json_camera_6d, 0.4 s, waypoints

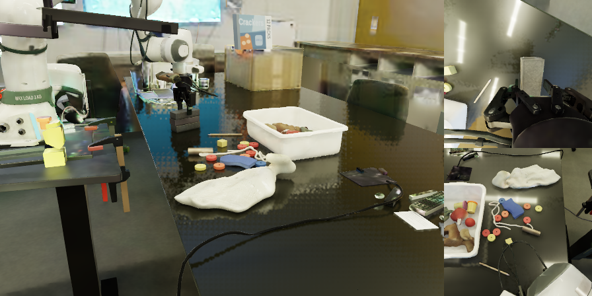R -163 -157 1595, 0 94 34, -63 -26 73, 69. Camera 463, 0 -94 -33
{"arm": {"position": [-0.163, -0.157, 1.595], "rotation": [-0.778, 0.208, -0.593, -0.628, -0.263, 0.733], "gripper": 0.069}}

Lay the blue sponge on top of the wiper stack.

{"arm": {"position": [-0.150, -0.219, 1.534], "rotation": [-0.828, 0.187, -0.528, -0.560, -0.286, 0.777], "gripper": 0.070}}
